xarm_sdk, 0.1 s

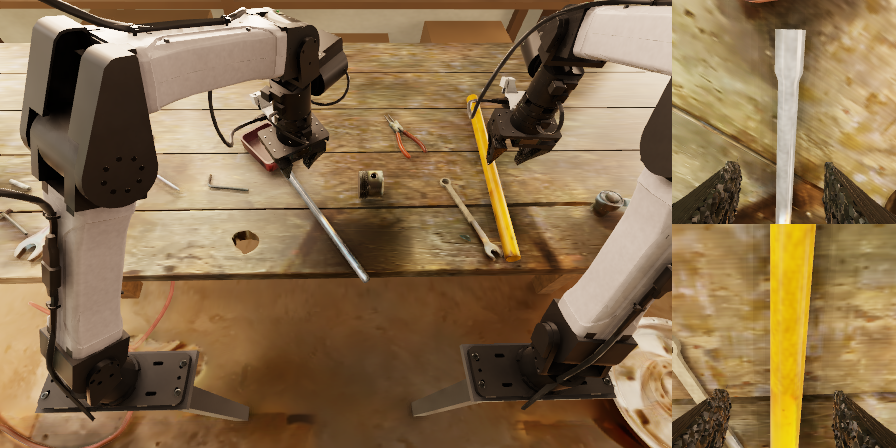R 367 -338 78, 3 0 -100, -6 -100 -1, 53. L 349 59 78, 7 5 -100, 53 -85 -1, 42. Camera -81 1 561, 53 -2 -85, -2 -100 1
right.set_servo_cartesian([367.3, -337.8, 77.7, -179.7, -1.9, -3.6])
right.set_gripper_position(476)
left.set_servo_cartesian([349.0, 59.3, 77.9, -179.5, -4.9, 31.7])
left.set_gripper_position(382)

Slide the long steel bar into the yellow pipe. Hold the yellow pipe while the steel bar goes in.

right.set_servo_cartesian([367.5, -341.4, 53.3, -179.7, -1.9, -3.7])
right.set_gripper_position(469)
left.set_servo_cartesian([353.3, 56.9, 52.9, -179.6, -4.9, 31.3])
left.set_gripper_position(384)
